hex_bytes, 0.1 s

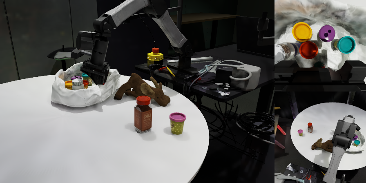R -147 376 1008, -26 96 7, 13 -3 99, 55. Camera 414, 0 37 93, 100 0 0

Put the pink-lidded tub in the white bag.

7BE78B6B883882475C182
